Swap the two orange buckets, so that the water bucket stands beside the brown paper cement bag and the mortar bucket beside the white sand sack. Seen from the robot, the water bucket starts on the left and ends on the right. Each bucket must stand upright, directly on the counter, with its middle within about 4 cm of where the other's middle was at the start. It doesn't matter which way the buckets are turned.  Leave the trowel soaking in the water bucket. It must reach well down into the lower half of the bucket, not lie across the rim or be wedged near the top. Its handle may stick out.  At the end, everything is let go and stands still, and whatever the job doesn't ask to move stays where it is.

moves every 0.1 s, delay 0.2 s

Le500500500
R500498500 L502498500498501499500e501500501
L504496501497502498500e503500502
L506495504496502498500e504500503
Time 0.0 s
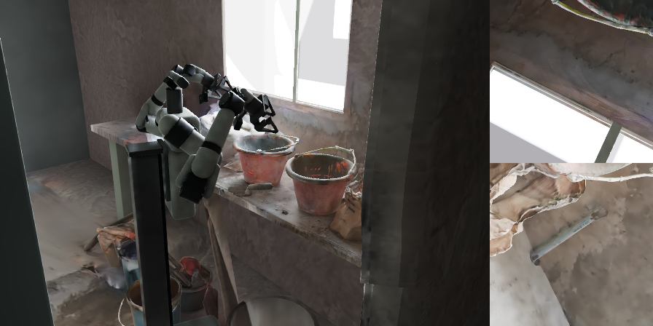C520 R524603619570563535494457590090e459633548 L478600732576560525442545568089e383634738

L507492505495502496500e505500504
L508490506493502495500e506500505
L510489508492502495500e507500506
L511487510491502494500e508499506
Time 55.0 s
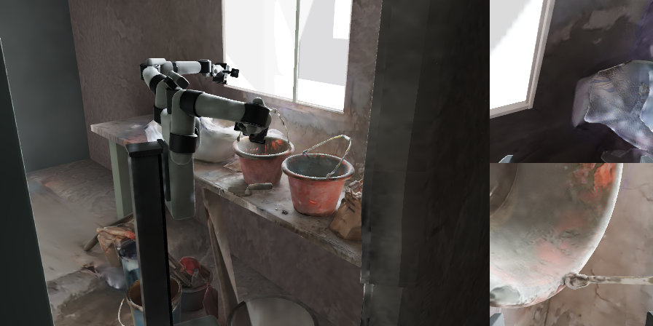C520 R518643711529553580525416547060e504589592 L473598833538547580482588457053e391574735

R489549467486500512500
R490555460484501512500
R490546469487501510500e496500494
R488545470487500510500e496500495
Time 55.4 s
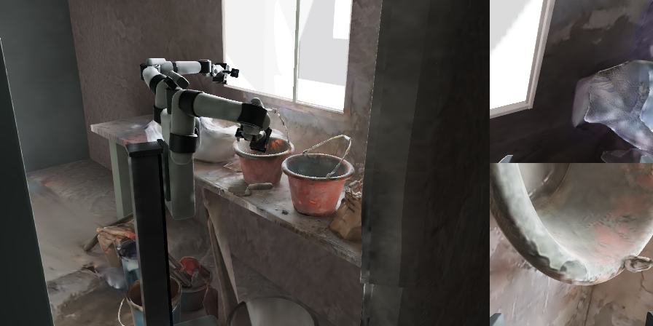C520 R519651703526563573530422555060e502588587 L473598833538547580482588457053e391574735

R490544467487500511500
R491548464486501511500
R492546465487501510500
R490537476490500509500
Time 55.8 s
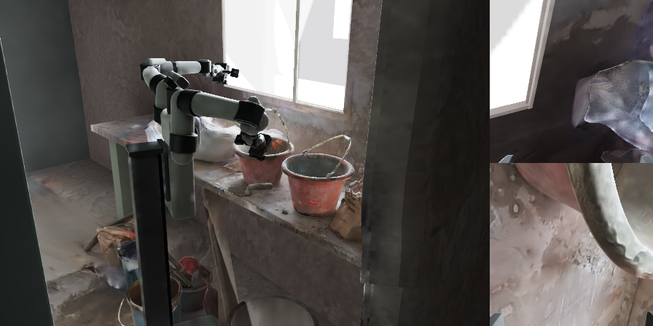C520 R517659695522571567535430562060e500586585 L473598833538547580482588457053e391574735

R490534477490500508500
R489536476490500508500
R489536475490500508500
R490534477491501508500
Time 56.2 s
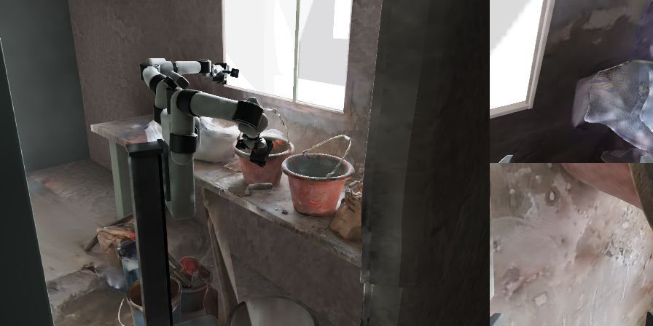C520 R517664690519575563538435566060e499586583 L473598833538547580482588457053e391574735

R489533479491501508500
R488533479491500508500
R488533479491500508500
R488532478491500508500
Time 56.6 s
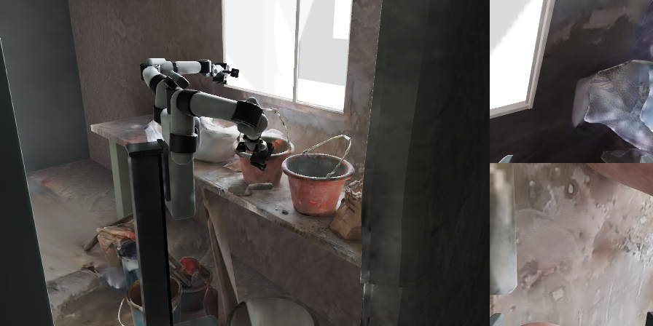C520 R518667687518577561539438568060e498586582 L473598833538547580482588457053e391574735

R487531480491500507500
R487529482492500507500
R488528484493500507500
R488527484493500507500
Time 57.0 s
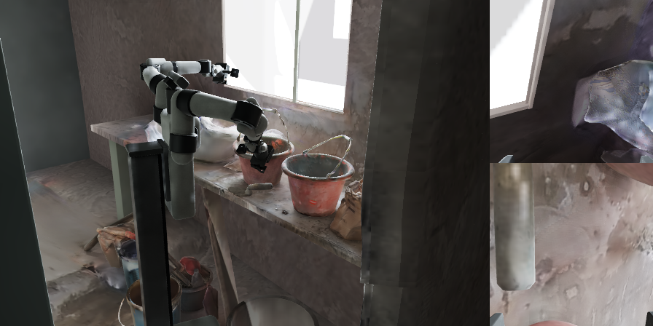C520 R518668685517579559540440569060e498586582 L473598833538547580482588457053e391574735

R488526484493500506500
R487526485493500506500
R487526485493500507500
R490518490495500505500
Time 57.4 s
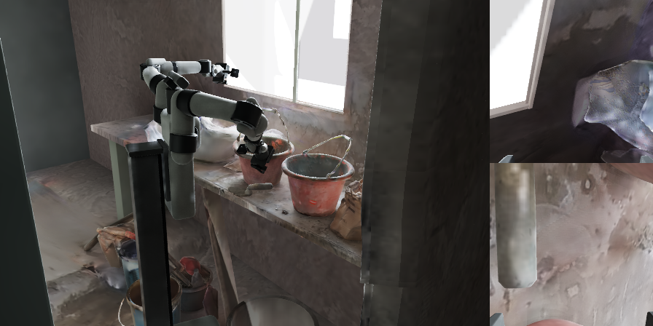C520 R517671684516580557541442570060e498586582 L473598833538547580482588457053e391574735

R496510494497500502500
R497506497
R498504498
R500502499
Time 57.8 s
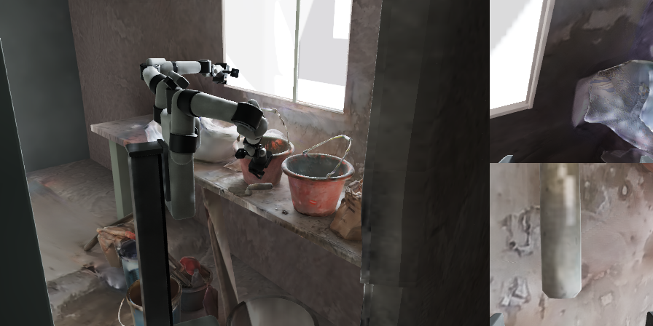C520 R515674682513583554543446572060e498587581 L473598833538547580482588457053e391574735

hold
hold
hold
hold
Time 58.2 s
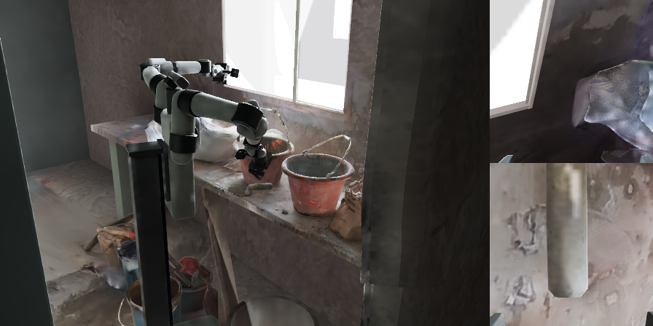C520 R515675681513583554543447573060e499588582 L473598833538547580482588457053e391574735

R498507505
R497513509501499500500
R494521516
R494525520502499500500
R494527523
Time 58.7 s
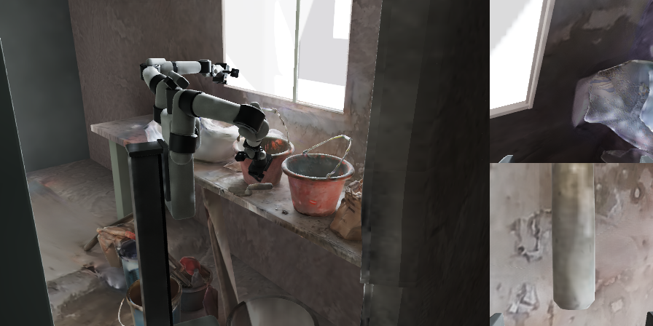C520 R515680683513584553543447573060e501592585 L473598833538547580482588457053e391574735

R495525521501498500500
R497515516
R500511513
R502511512
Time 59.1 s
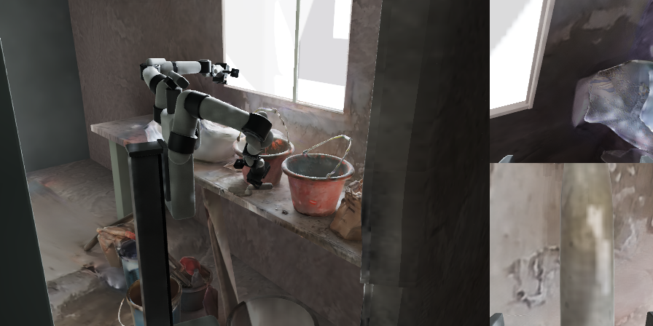C520 R513689689511584553542447574060e506599591 L473598833538547580482588457053e391574735

R502512511
R501508511
R502505510
R503503508
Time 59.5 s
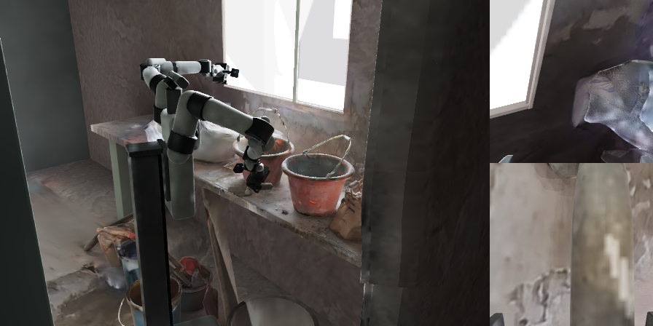C520 R512695692510584553542448574060e508604595 L473598833538547580482588457053e391574735

R502503508
R503503508
R503503508
R502502507
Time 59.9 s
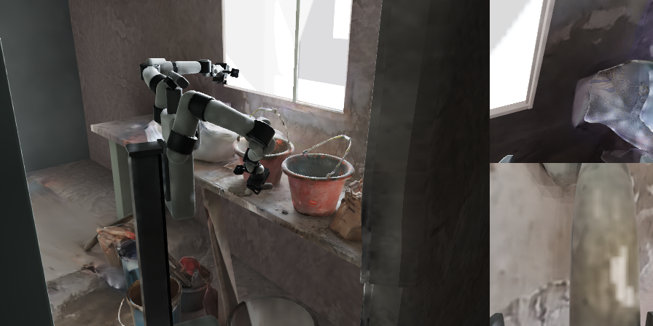C520 R513698694510584553542448574060e509606597 L473598833538547580482588457053e391574735

R502500506
R502497504
R503497503
R503497503
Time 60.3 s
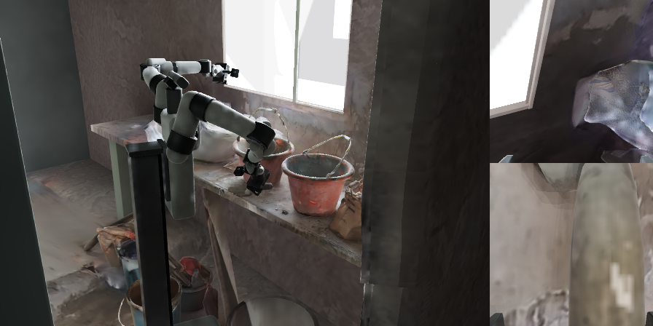C520 R513700695510584553542448575060e509608598 L473598833538547580482588457053e391574735

R503497503
R502498502
R501499501
hold
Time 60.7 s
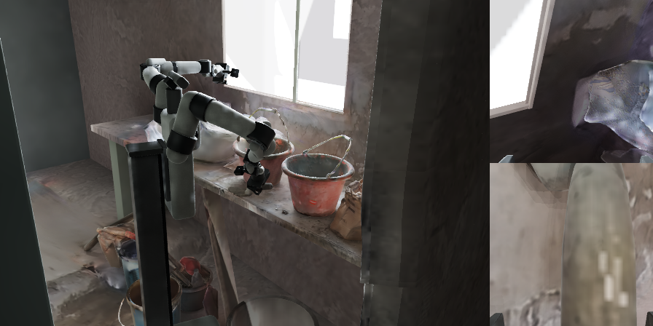C520 R513699696511584554542447574060e509608598 L473598833538547580482588457053e391574735

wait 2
R502497503501500500460
R503496506500500500460
R502497505500500500460
R498500501500500501474
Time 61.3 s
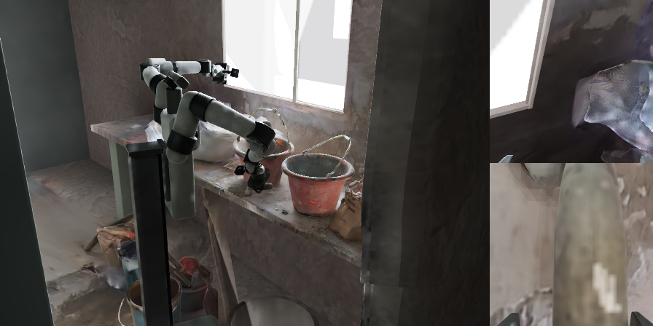C520 R514698697512583554542446573036e509608599 L473598833538547580482588457053e391574735

R498500500500500501476
R498500500500500501476
R494491499500500501476
R490482498
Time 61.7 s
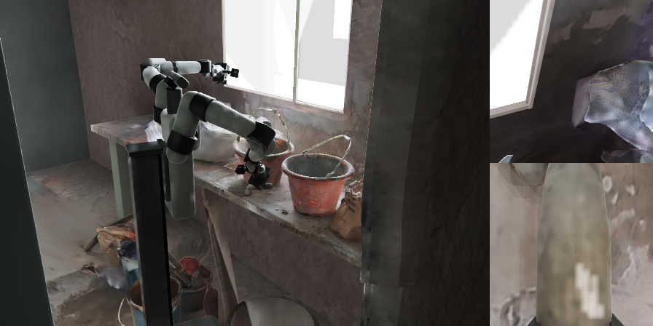C520 R515698698512583555541446573025e509607599 L473598833538547580482588457053e391574735

R485462497
R487447495499499500490
R499439492499500499490
R511437490499501497490
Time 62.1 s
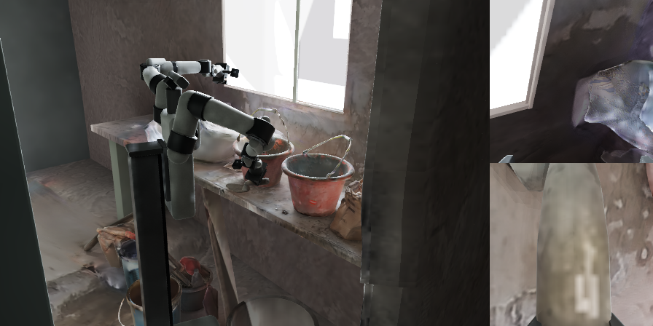C520 R510689697510583554542447574025e508602596 L473598833538547580482588457053e391574735

R519440486498502497490
R516441486498502499490
R517440488499501499490
R517441487499501498490
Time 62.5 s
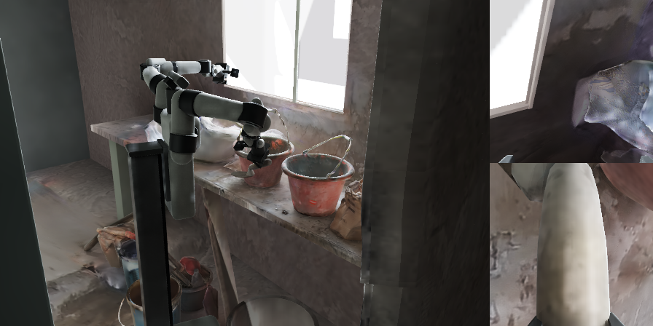C520 R514667692513585551543449574025e502587589 L473598833538547580482588457053e391574735

R520442486498502498490
R519443486498501498490
R527447483498502498490
R537451479497503497490
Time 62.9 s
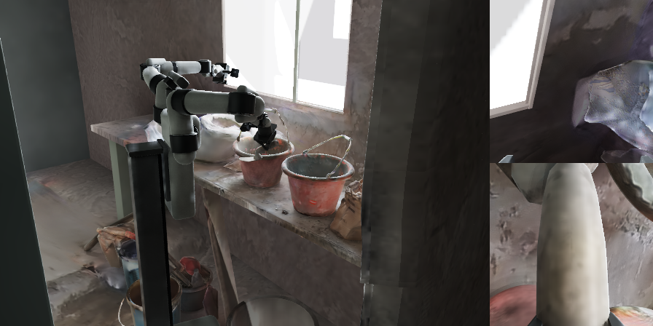C520 R521642687515587548543451576025e492576581 L473598833538547580482588457053e391574735

R538468478497504498490
R533479482498503498490
R530487483497502499490
R521490488
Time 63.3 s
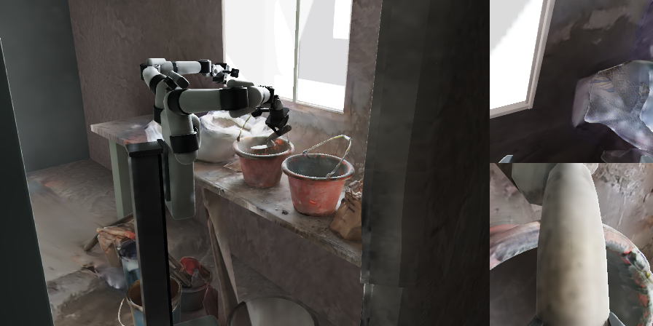C520 R536629680519588544545452575025e488572578 L473598833538547580482588457053e391574735

R524495488498502498490
R526499487
R535499483497502498490
R524499488498502499490
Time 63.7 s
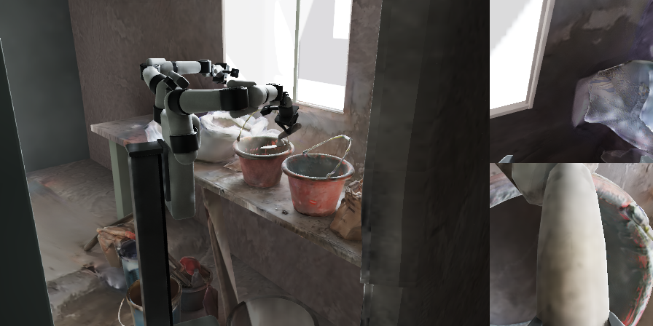C520 R546627675521589541545454576025e489573578 L473598833538547580482588457053e391574735

R521501489498501499490
R524502491498500499490
R533503486497501498490
R523502488
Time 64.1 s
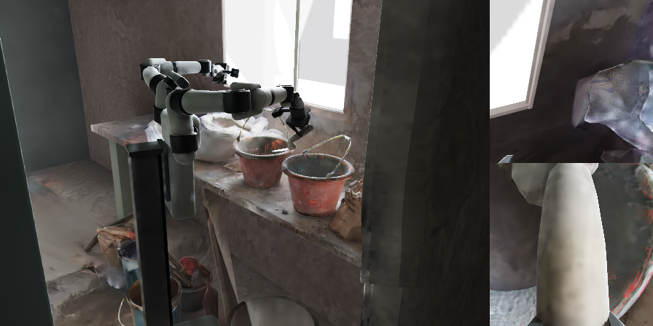C520 R556628670524589538547455576025e490574578 L473598833538547580482588457053e391574735

R521502490498501499490
R527502489498501499490
R534503485497502498490
R522504489
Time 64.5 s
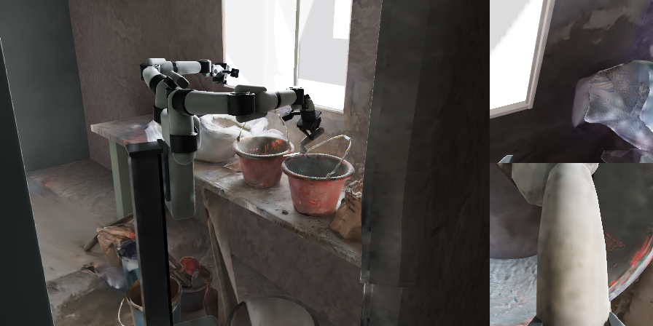C520 R566629665526590534548457577025e494577580 L473598833538547580482588457053e391574735

R520504491498501499490
R525503492497500498490
R533504488496502498490
R522504490497502499490
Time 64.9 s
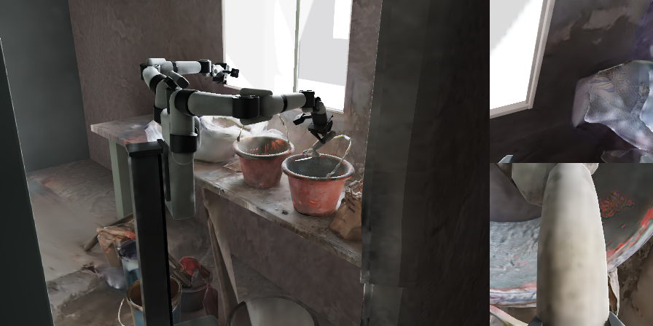C520 R577632660529591530549459577025e497580583 L473598833538547580482588457053e391574735

R520507493496501497490
R524510496493501495490
R528512494492502495490
R511517503489503493490
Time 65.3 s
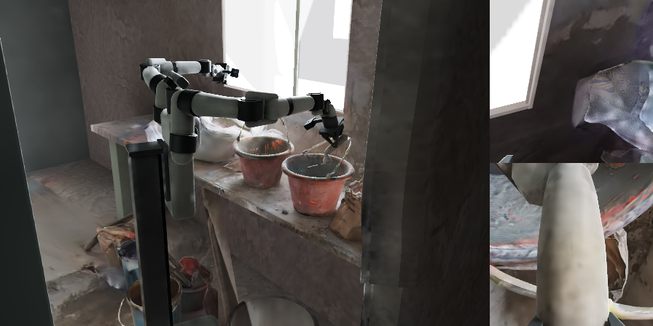C520 R588635655534591523550462578025e501582587 L473598833538547580482588457053e391574735

R494520515485502491490
R483522526485500491490
R482524527487500492490
R488516518490501492490
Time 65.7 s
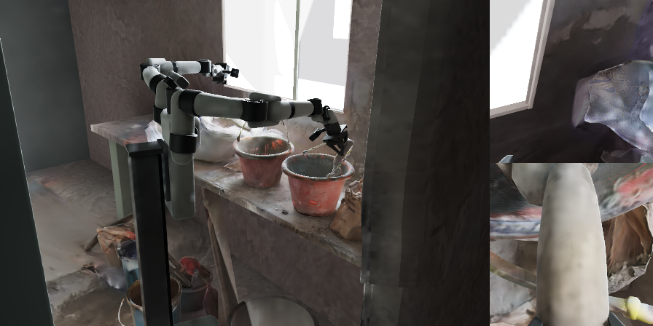C520 R592644655544590504551471581025e504584592 L473598833538547580482588457053e391574735

R494518510494500495490
R498519505498500497490
R499522501
R499520501
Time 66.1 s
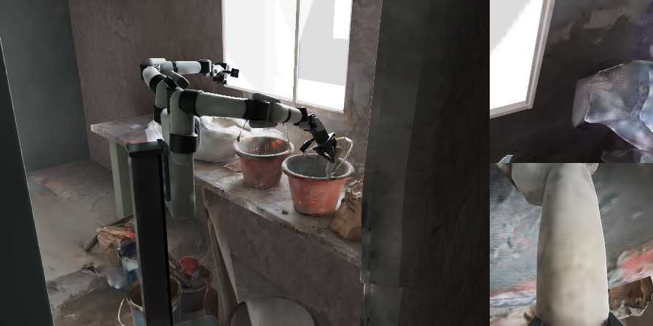C520 R587655662551586493549477584025e506587598 L473598833538547580482588457053e391574735

R500514502
R501507504499499499490
R501505503
R502506500e502507498
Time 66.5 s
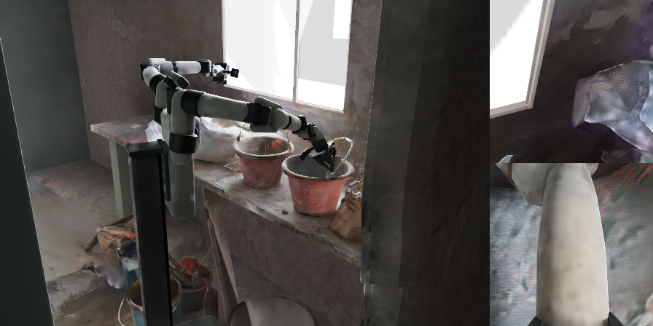C520 R587663661550586493550478584025e507590598 L473598833538547580482588457053e391574735

R501508499e502508497
R500509499
R497511500
R497513500
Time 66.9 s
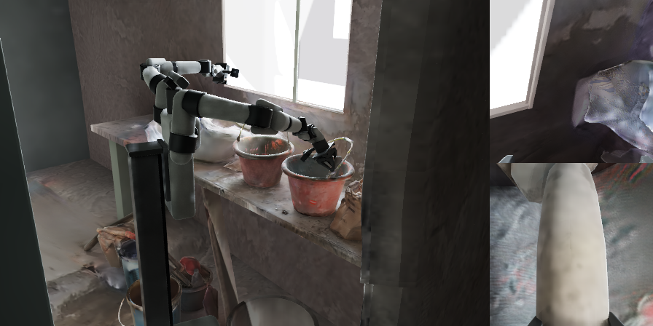C520 R589663661552585492549477584025e508591599 L473598833538547580482588457053e391574735

R496511500
R496509503
R495508503
R495508504
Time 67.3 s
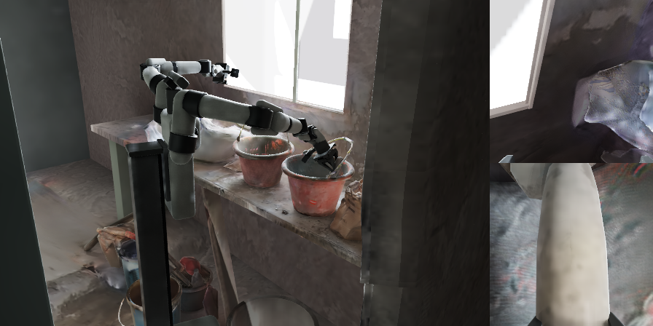C520 R589663661553584492550477584025e508592599 L473598833538547580482588457053e391574735

R495508504
R495508504
R495507504
R495507504
R495507504
R495507504501499502528
R495507504501499501528
R495508503501499501525
R498502502500499501506
hold
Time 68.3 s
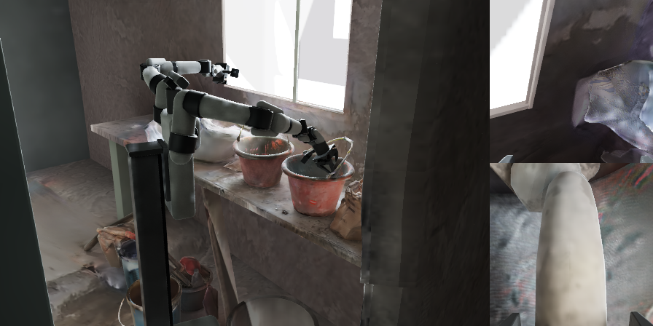C520 R589665661552585493550477584048e508593599 L473598833538547580482588457053e391574735

hold
hold
hold
hold
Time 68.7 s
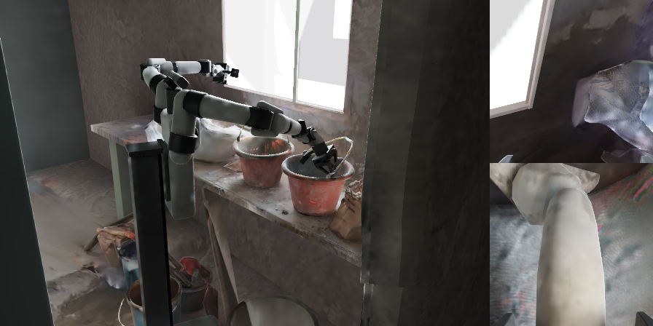C520 R588666662552585493549477584051e508592599 L473598833538547580482588457053e391574735

R496493499
R492487499
R484471503
R480460502
R481452501
R483451501
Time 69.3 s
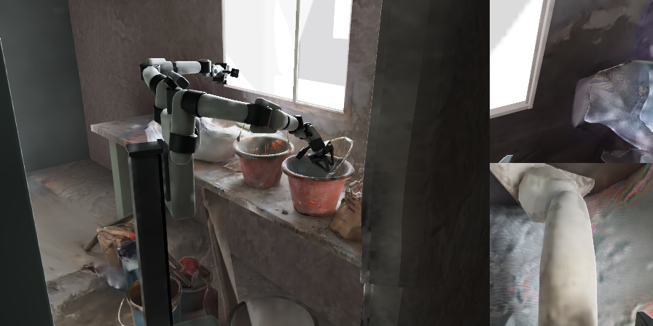C520 R583660664551586494548477585051e506589597 L473598833538547580482588457053e391574735

R484452499
R484452500
R488457501
R490465501
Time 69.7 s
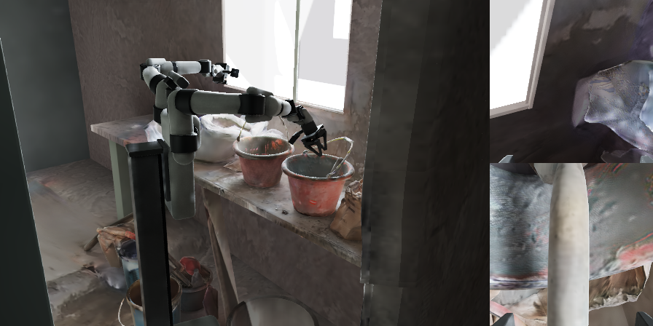C520 R574641664550586493549478584051e500579593 L473598833538547580482588457053e391574735

R493482500
R497494500
R499500499
hold
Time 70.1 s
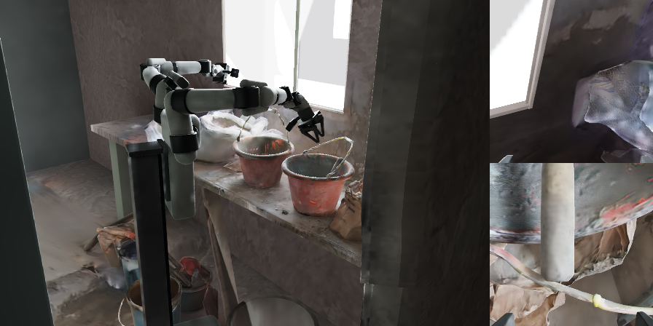C520 R572631665552585493549477584051e497574592 L473598833538547580482588457053e391574735

hold
hold
hold
hold
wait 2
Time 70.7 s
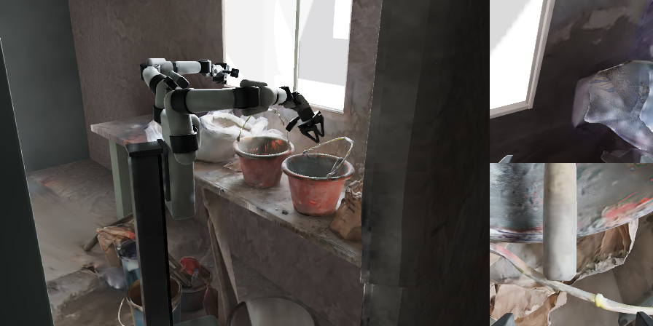C520 R572631664552585493549477584051e497574592 L473598833538547580482588457053e391574735

hold
hold
hold
hold
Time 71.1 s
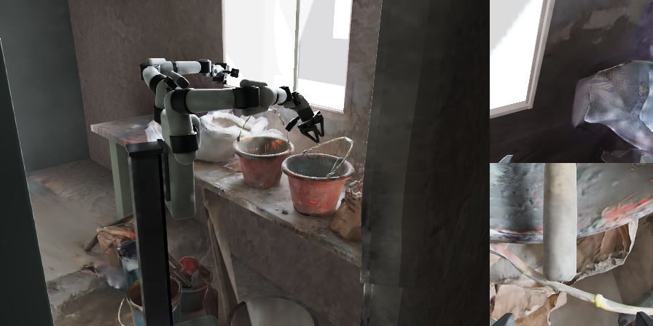C520 R572631664552585493549477584051e497574592 L473598833538547580482588457053e391574735

hold
hold
hold
hold
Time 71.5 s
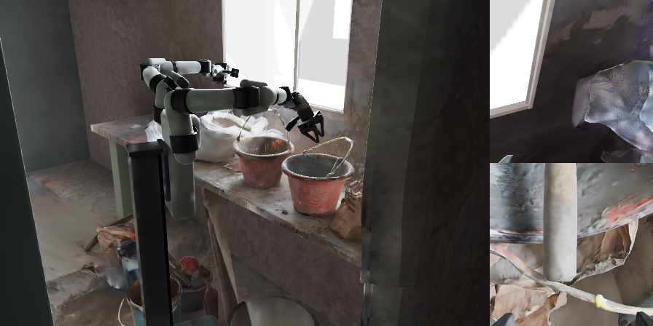C520 R572631664552585493549477584051e497574592 L473598833538547580482588457053e391574735

done
